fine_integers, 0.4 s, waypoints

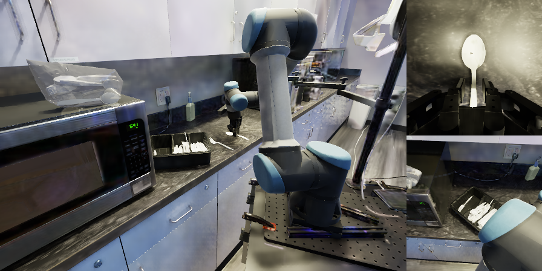R 336 -501 29, -12 -19 -97, -35 -91 22, 27. Camera 192 589 493, 28 -87 -41, -95 -30 -2
33563,-50053,2944,28752,-5433,-1156,2721

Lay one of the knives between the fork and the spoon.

35710,-47249,12004,27365,-9726,1084,2736
